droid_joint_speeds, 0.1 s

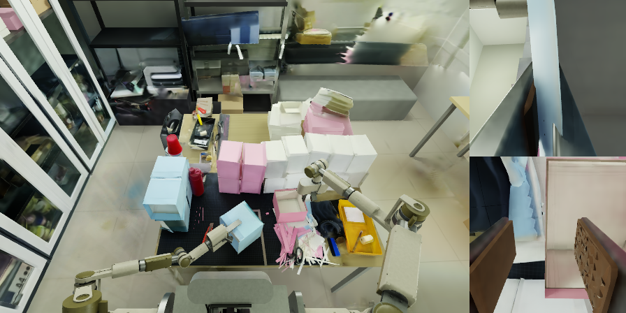R joints -9 55 -67 -95 -82 28, 609 -403 171, 0 0 -100, -9 100 0, 38. L joints 52 59 -90 99 29 -55, 456 -26 201, 61 -79 -1, 0 1 -100, 3. Camera -59 -9 1301, 65 0 -76, 0 -100 0

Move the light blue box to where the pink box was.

[0.00, 0.00, 0.00, 0.00, 0.00, 0.00, 0.55, 0.09, 0.11, 0.33, 0.53, 0.12, -0.51, 0.99]
